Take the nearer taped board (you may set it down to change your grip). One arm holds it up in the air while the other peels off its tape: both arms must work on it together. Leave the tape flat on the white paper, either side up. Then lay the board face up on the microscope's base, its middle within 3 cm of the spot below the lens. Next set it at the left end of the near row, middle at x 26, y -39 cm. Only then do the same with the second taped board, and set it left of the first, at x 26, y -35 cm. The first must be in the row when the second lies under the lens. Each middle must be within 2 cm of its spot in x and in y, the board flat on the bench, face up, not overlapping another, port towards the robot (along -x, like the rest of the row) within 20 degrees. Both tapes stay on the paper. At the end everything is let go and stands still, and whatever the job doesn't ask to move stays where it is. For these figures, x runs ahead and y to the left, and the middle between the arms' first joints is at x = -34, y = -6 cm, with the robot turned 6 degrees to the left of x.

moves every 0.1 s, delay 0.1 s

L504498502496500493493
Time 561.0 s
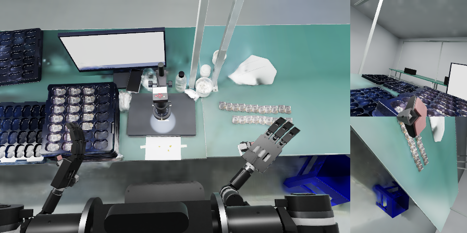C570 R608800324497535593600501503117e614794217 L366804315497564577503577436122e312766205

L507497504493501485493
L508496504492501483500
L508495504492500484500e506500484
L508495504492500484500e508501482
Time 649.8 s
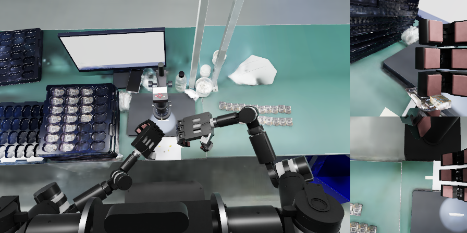C570 R533814326473554421453564560071e616782284 L466854350550583522509521403000e382795246

L499503507497496495500e510500498
L500503507497496494500e511500497
L499503505498496495500
L499502505498497496500
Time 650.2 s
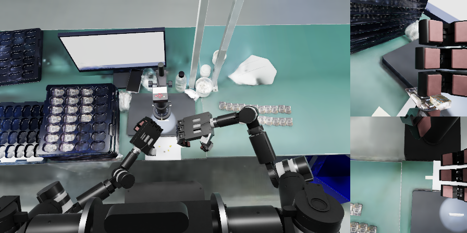C570 R533814326473554421453564560071e616782284 L466855353557579523517516403000e386795247

L500502505498497496500
L500502505499497496500e510499497
L500501504499498497500e511500494
L499502502499498498500
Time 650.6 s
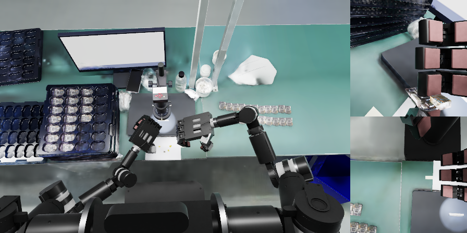C570 R533814326473554421453564560071e616782284 L466856356560576523522512403000e388795248

L499502502499498498500
L500501503499498498500
L500501503499498498500
L500501503499499498500
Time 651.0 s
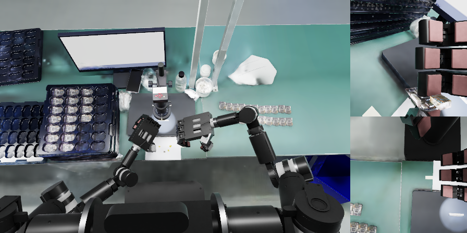C570 R533814326473554421453564560071e616782284 L465857357562575524525510404000e391794248

L500501503499499498500e507500496
L500500502499499498500e509500494
L499501501499498498500
L499501502
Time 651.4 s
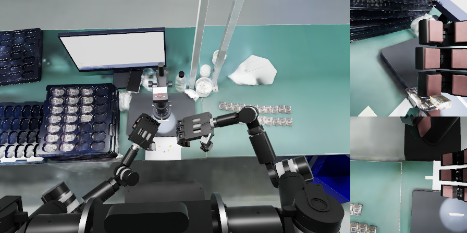C570 R533814326473554421453564560071e616782284 L465857358564573524527508404000e393794247

L500501502499499498500
L500501502
L500501502499499498500
L500501502499498498500e508499497
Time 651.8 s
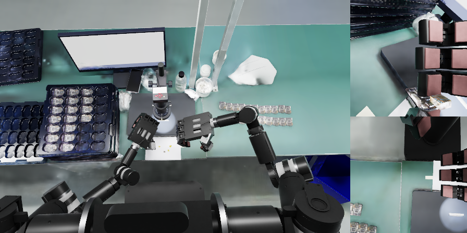C570 R533814326473554421453564560071e616782284 L465857359566571525529506405000e394794248

L500501502499498498500e509499497
L500502501
hold
hold
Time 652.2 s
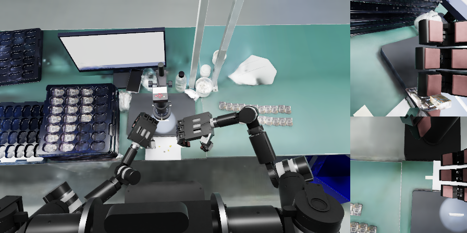C570 R533814326473554421453564560071e616782284 L465858359567570525531504405000e396793247

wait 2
L501501504
L501502508
L501501508
L501501507
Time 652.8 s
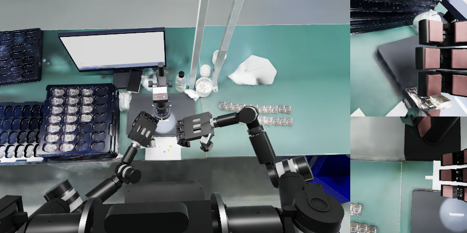C570 R533814326473554421453564560071e616782284 L465858361567570525531504405000e397793250

L502501507
L502501506
L501501505e509497502
L501500505e509497501
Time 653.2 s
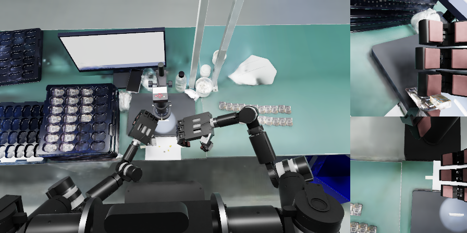C570 R533814326473554421453564560071e616782284 L465859364567570525531504405000e398792252

L500500500
L500500500
L500498497
L500499496
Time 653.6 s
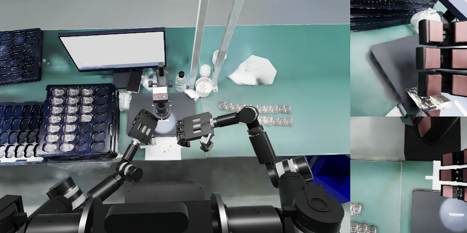C570 R533814326473554421453564560071e616782284 L465859364567570525531504405000e400792252

L500501498e499501498
hold
hold
hold
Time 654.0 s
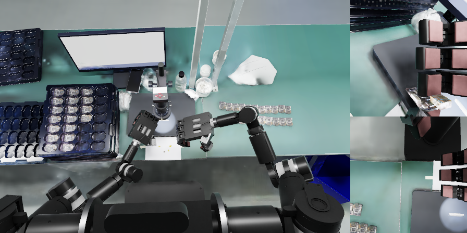C570 R533814326473554421453564560071e616782284 L465859363567570525531504405000e399792251

L496500499
L493501499499499499500
L494502499
L496501502
L496501504
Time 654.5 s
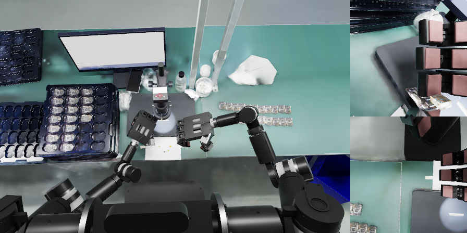C570 R533814326473554421453564560071e616782284 L464859363567569525532503405000e398792251

L495501505
L496500503
L499500503e505499499
L500500504e507498501
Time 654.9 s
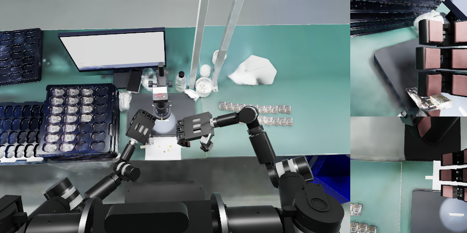C570 R533814326473554421453564560071e616782284 L462859365568569525532503405000e397792252

L500501504
L500500504
L500500504
L500500504
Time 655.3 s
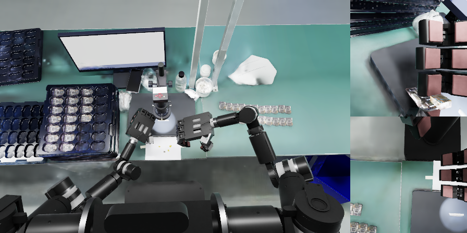C570 R533814326473554421453564560071e616782284 L462860366567569525532503405000e399792253

L500500503
L500500502
L500500502
L501500502e507498500
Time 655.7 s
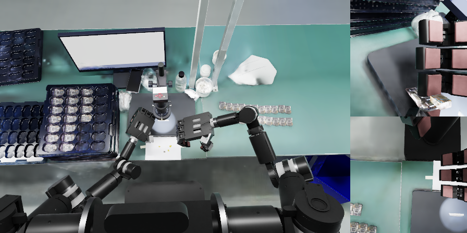C570 R533814326473554421453564560071e616782284 L462860368567570525532503405000e399791254

L501500503e507498499
L500501502
L500500502
L500500502
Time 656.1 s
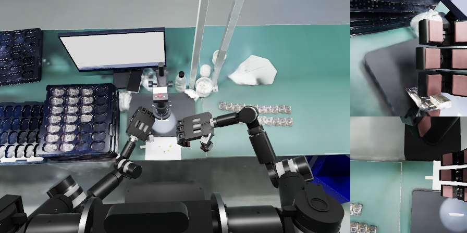C570 R533814326473554421453564560071e616782284 L462860369567570525532503405000e401790254

L500501501
L500502501
L501502500
L501502500
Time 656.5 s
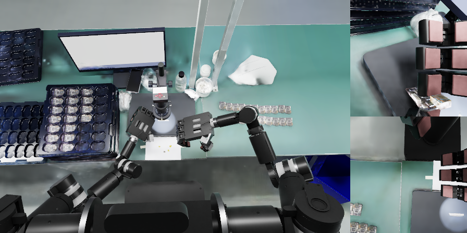C570 R533814326473554421453564560071e616782284 L462861369567570525532503405000e402790255

hold
hold
hold
hold
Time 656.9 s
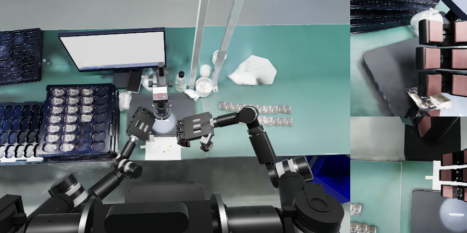C570 R533814326473554421453564560071e616782284 L462861369567570525532503405000e402790255

L499501500
hold
L500502500
L500502500
hold
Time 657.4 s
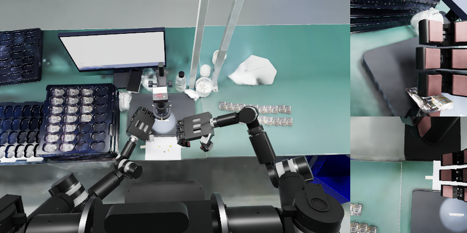C570 R533814326473554421453564560071e616782284 L462861369567569525532503405000e402790256

hold
hold
hold
L500500500500500500514
L500500500500500500510
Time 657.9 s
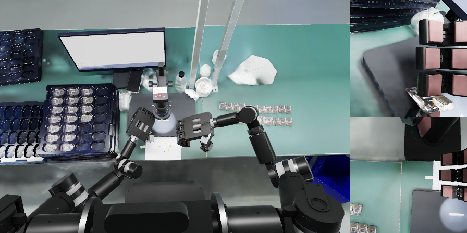C570 R533814326473554421453564560071e616782284 L462862369567570525532503405004e403790256

L500499500500500500511
L500498500500500500506
L500498499500500500511
L500498499500500500509
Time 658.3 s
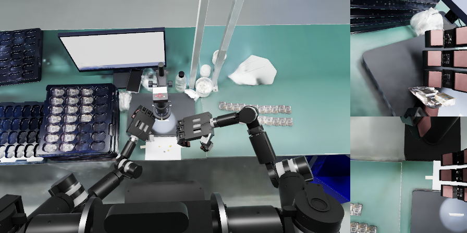C570 R533814326473554421453564560071e616782284 L462861369567569525532503405023e402790255

L501497498500500500513
L501497497500500500511
L500497496500500500514
L499497495500500500510e501502490
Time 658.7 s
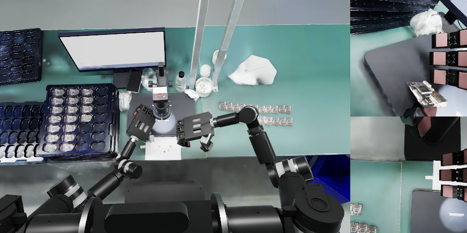C570 R533814326473554421453564560071e616782284 L463860368567569525532503405044e401791254

L499499493500500500512e500502489
L499500492500500500509
L500499490500500500510
L500499488500500500507
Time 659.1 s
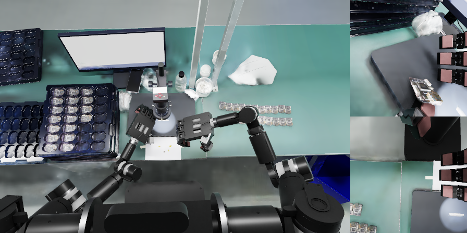C570 R533814326473554421453564560071e616782284 L463859365567569525532504405063e401792250

L501500487500500500507
L501500489500500500506
L501499491
L499499492
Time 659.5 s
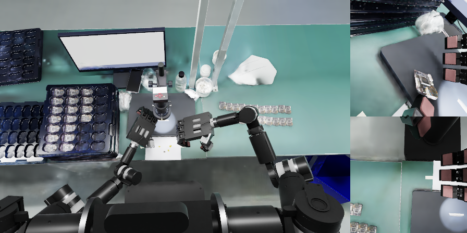C570 R533814326473554421453564560071e616782284 L463859360568569525532504405072e400793245

L499498492
L499498492
L499498493
L499498494
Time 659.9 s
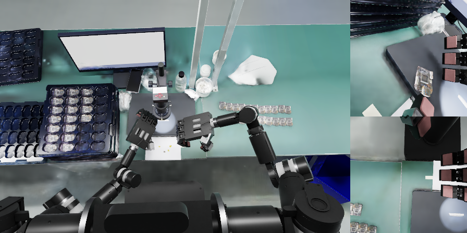C570 R533814326473554421453564560071e616782284 L463858357568569525532503405072e399794241

L499499496
L498497494
L497493491
L496493489
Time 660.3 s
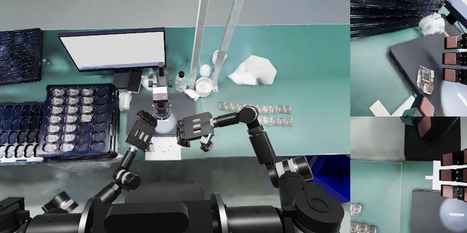C570 R533814326473554421453564560071e616782284 L463856354568569525532504405072e398794238

L496493488
L498496493
L499499498
hold
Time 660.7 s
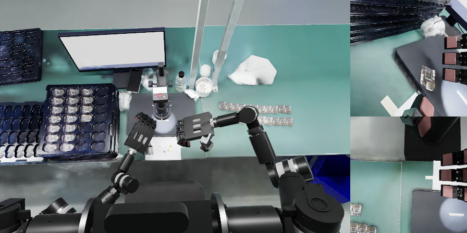C570 R533814326473554421453564560071e616782284 L462854351568569525532503405072e397795232

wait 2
L498496496
L497492492
L497492490
L497492489
